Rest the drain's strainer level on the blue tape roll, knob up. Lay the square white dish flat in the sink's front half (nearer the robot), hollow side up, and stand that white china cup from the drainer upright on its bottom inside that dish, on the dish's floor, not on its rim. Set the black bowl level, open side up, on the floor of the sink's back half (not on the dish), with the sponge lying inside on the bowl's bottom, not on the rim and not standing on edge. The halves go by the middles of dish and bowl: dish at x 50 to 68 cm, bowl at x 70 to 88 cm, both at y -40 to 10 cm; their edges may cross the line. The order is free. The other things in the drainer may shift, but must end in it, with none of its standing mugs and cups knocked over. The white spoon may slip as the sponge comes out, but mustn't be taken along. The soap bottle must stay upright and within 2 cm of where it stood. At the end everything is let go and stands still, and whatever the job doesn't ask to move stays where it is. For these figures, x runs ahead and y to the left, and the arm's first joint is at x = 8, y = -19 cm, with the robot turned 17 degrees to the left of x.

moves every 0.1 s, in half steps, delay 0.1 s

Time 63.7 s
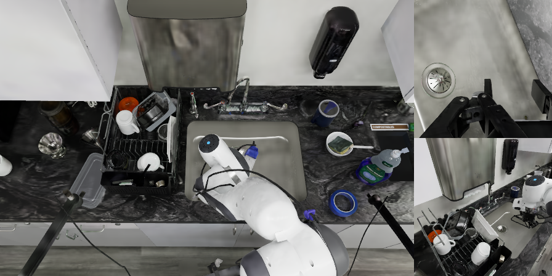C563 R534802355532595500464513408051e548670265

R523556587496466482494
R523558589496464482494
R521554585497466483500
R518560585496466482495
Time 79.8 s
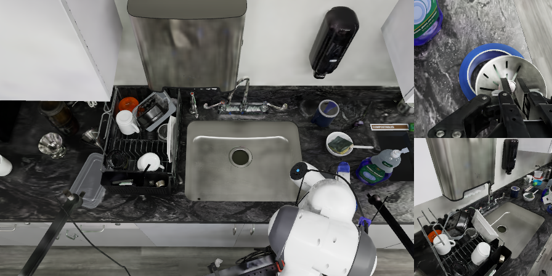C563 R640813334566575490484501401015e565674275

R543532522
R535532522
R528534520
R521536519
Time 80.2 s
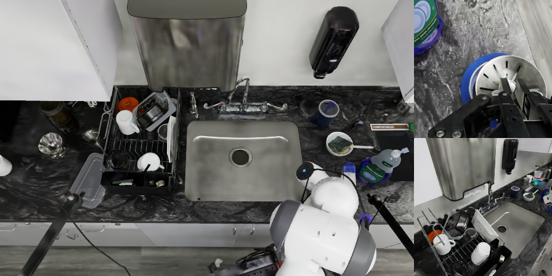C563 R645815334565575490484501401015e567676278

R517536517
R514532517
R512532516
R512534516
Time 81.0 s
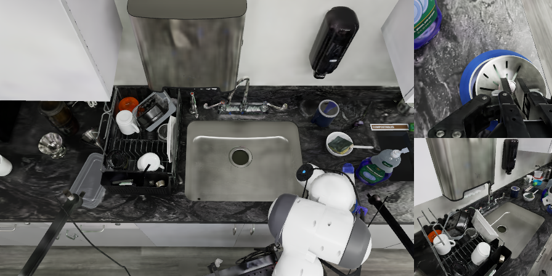C563 R646819335566575490486499401015e567679283

R510516513
R506512509
R501508504
R500502503
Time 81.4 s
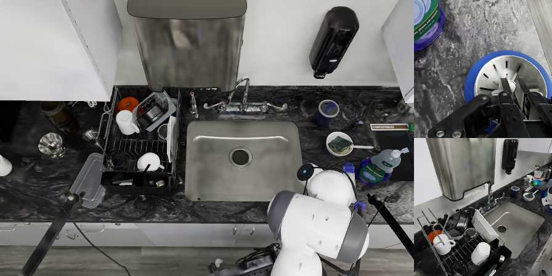C563 R648821337566574490486500401015e567681286

R496502499
R494502497
R494502497
R494500497
R497500497
R497500497
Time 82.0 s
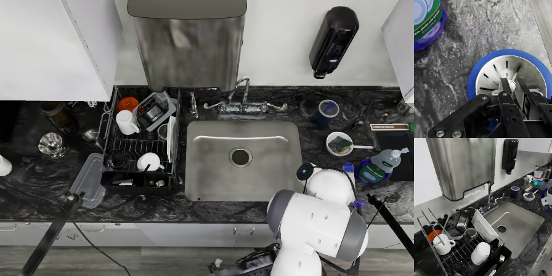C563 R648822337566574491486500401015e567681286

R499500496
R499500496
R499498496500500500514
R499498496500500500512
R499498496500500500512
R499496499
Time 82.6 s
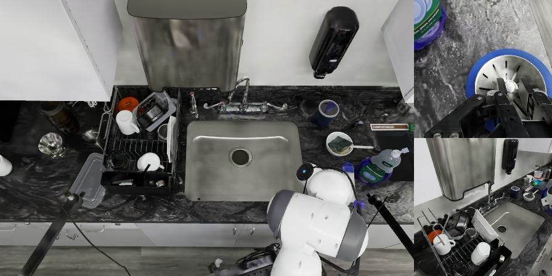C563 R648822337566574491486500401025e567681286

R483476503
R467456504
R444442493
R424432479
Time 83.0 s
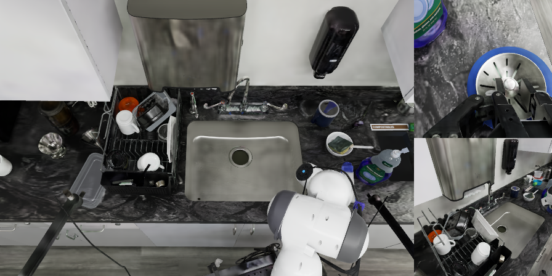C563 R645820338566575492486501401027e566679283

R411432466
R408430480500510506500
R410428498503516511500
R432432530505522517500
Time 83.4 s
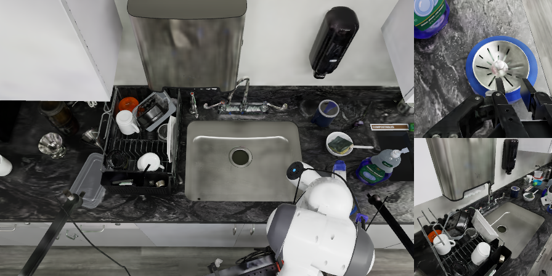C563 R636813337565575492485502401027e565674275

R452438554507524521500
R472446569507524524500
R482452582507524524500
R484458587507524524500
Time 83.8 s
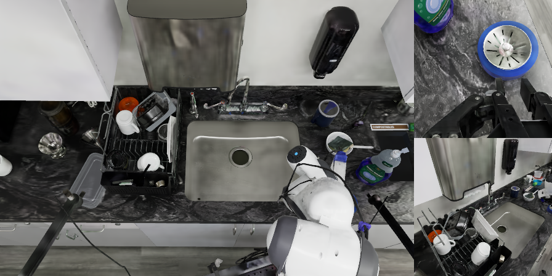C563 R628805345556582490473507404027e564672269

R484464587505524523500
R477468586504526524500
R467472587505526526500
R466478577504522524500
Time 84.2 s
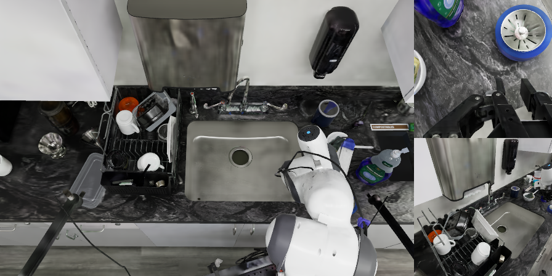C563 R625798357544589490459510409027e564672271

R452478568504522524500
R438478563505522526500
R438482551504518524500
R426480541504518524500
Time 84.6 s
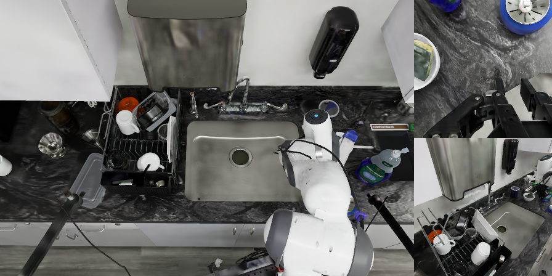C563 R619793367533594491447510416027e563674274

R415480532504518524500
R409480527505520523500
R401476518505520523500
R392472509505520523500
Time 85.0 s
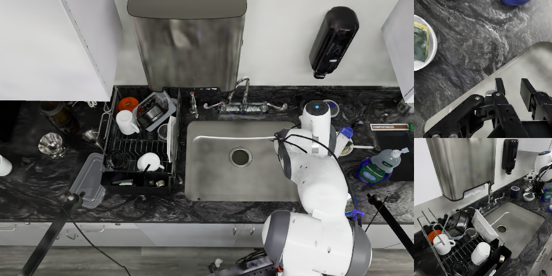C563 R609791372523597493439508421027e562673274

R385468502505520523500
R402474497504514518500
R401474493505514520500
R394476488505516520500
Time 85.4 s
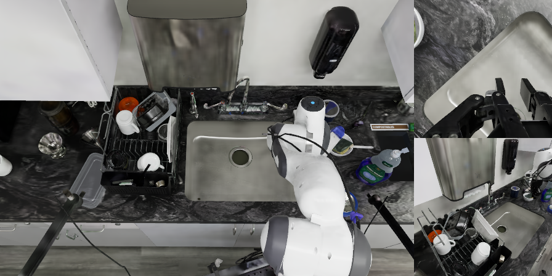C563 R597787375515599495432507427027e561672271

R386476485505518523500
R400480483502514520500
R397478483504514521500
R394478483504516521500
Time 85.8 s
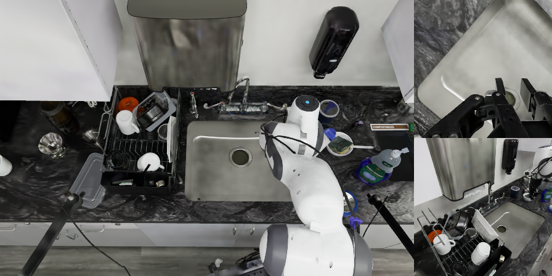C563 R585783375508600499426505433027e560671267

R384476484505518523500
R400480486505514520500
R397478486505514520505
R396478487507514521505
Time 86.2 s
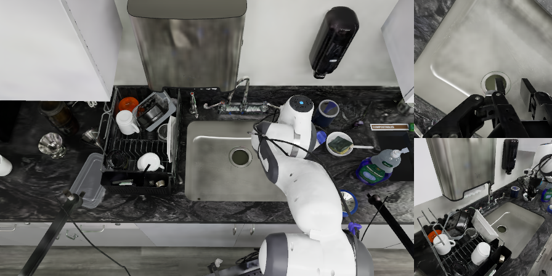C563 R573780375501600502421502439027e559669263

R387476490508516523500
R404482490508514520500
R403482491508514520500
R398482493510516521500
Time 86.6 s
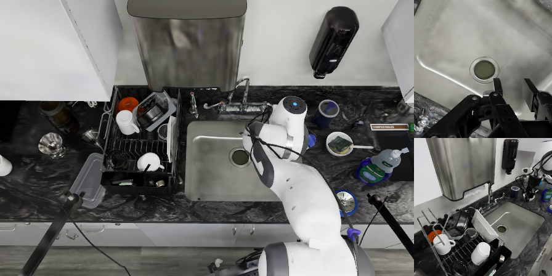C563 R561777375494600505417497445032e559668259

R390478492511516523500
R405482494510514519500
R403480491510514519500
R400480491508516520500
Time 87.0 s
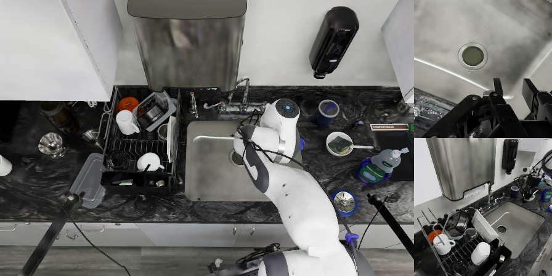C563 R549774375487599510413494451032e558667256

R390478492510518521500
R408482491508514520500
R405480491508514520500
R404480493508514520500
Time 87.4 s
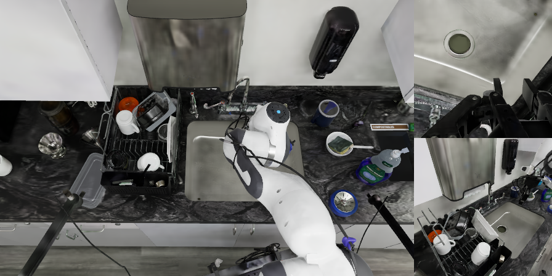C563 R537770375481597516410489458032e557667253

R395476493510516521500
R408482491508514517500
R407482490507514519500
R404482490508516520500
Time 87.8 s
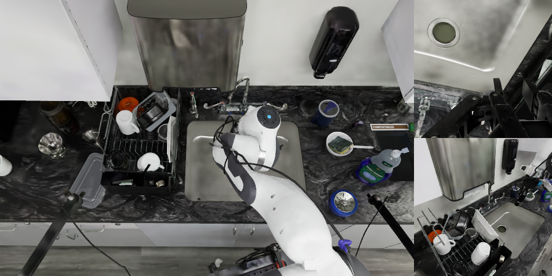C563 R525767376476595521408485464032e557666251

R395480493510516521500
R411486491507514519500
R410488493505512517500
R407490496505514517500
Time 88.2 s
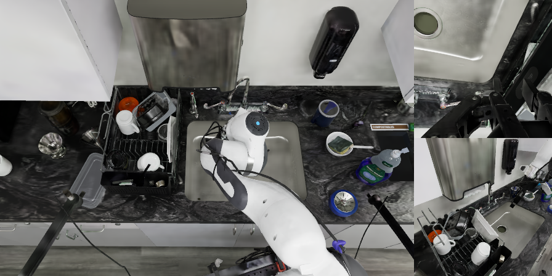C563 R512764376471592528407480470032e556666249

R398492498507516519500
R414496497505512517500
R409504501504510516500
R407508507504512516500
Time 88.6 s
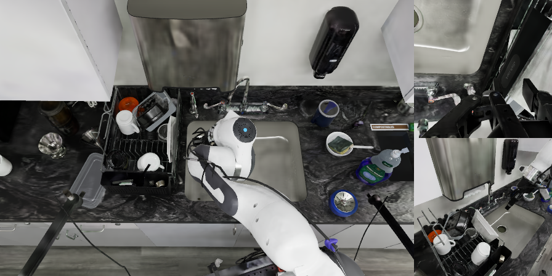C563 R500761377467588533407475475032e554666249

R401512512504512516500
R411516511503510514500
R416516514501508513500
R426514516500508511500
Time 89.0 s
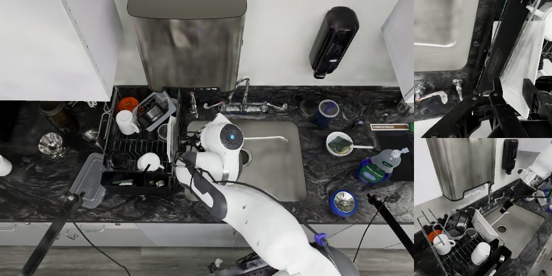C563 R489761377464585538407471479032e552666251

R432510519500508511500
R436510517501506510500
R443512516500506508500
R449512513498504507500
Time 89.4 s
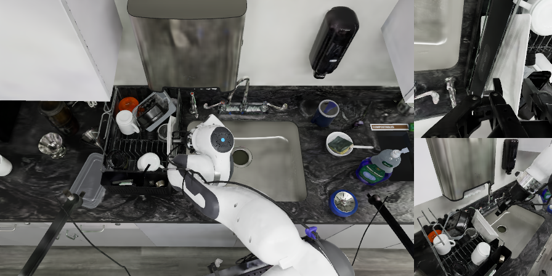C563 R482761378463584541407468481032e550667253

R456512512498504507500
R459512512500502506500
R460512511500502506500
R459512509500502506500
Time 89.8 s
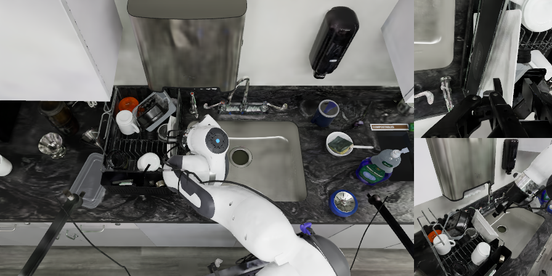C563 R478762379462583542407466483032e548668255

R463512508499502504500
R470512507
R476512507
R480512505
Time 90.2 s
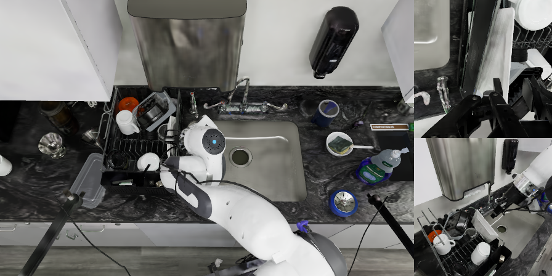C563 R476762380462582543408465484032e547668256

R480512505
R480512505
R483510505
R489508505
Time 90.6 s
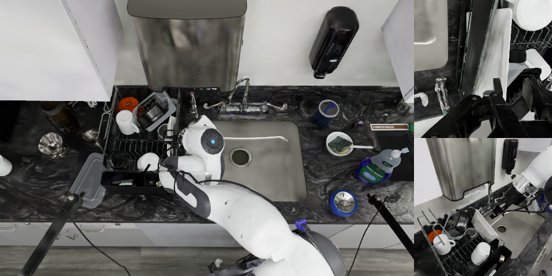C563 R474763380461582542408465484032e547668257

R497504506
hold
R504498501
R503496497
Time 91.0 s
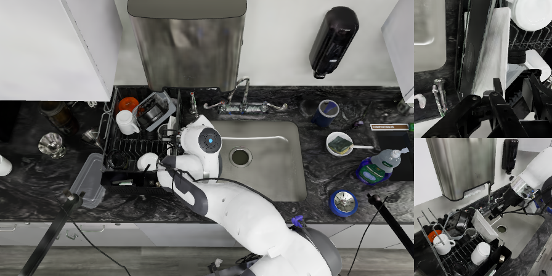C563 R473763381461582542408465484032e546669258

R501498496
R500498494
R500498494
R501498496
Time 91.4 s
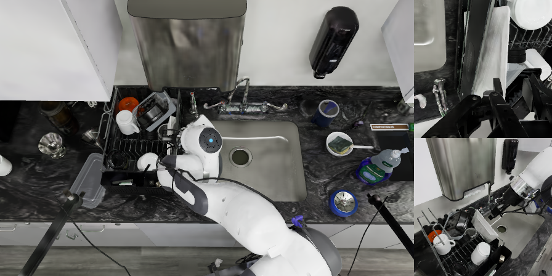C563 R473763381461582542408464484032e546669258

R501498496
R503498497
R503498497
R503498497
R503498497
R503498497
R503498497
R503500497
R504500496
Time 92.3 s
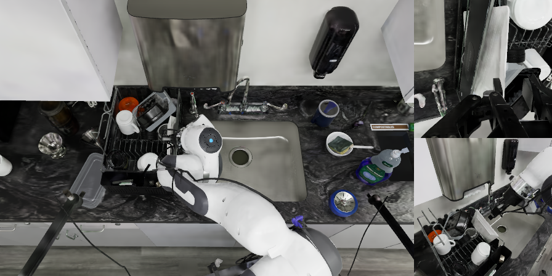C563 R473763381461582542408464484032e546669258

R503502494
R503502494
R490526507
R477548519499500501500
R468562531
R460570539
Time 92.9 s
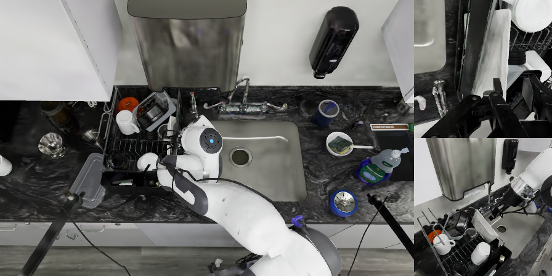C563 R473765380461582541408464484032e545669259

R458562543
R460550545
R465532539
R473516532
